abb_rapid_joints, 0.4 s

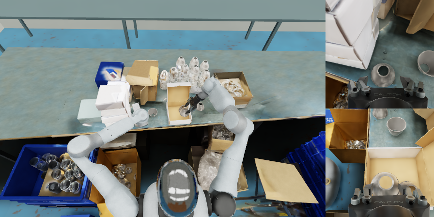R joints -124 -69 61 49 81 3 -73, 636 -148 119, 0 46 -89, 100 2 1, 56. L joints -44 -48 77 -99 -157 9 -74, 590 202 80, 44 16 -88, 34 -94 0, 74. Camera -90 46 1227, 56 -2 -83, -5 -100 -1
T_ROB_R: MoveAbsJ [-123.9,-68.8,60.8,49.2,80.5,3.0,-72.7], vmax, fine, tool0;
T_ROB_R: g_MoveTo 56.0;
T_ROB_L: MoveAbsJ [-44.4,-47.6,76.6,-98.6,-156.8,8.7,-74.4], vmax, fine, tool0;
T_ROB_L: g_MoveTo 74.1;

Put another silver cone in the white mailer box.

T_ROB_R: MoveAbsJ [-127.3,-68.5,60.4,49.8,79.9,4.7,-69.3], vmax, fine, tool0;
T_ROB_R: g_MoveTo 51.1;
T_ROB_L: MoveAbsJ [-39.4,-48.7,77.0,-94.2,-152.6,9.0,-70.5], vmax, fine, tool0;
T_ROB_L: g_MoveTo 69.0;
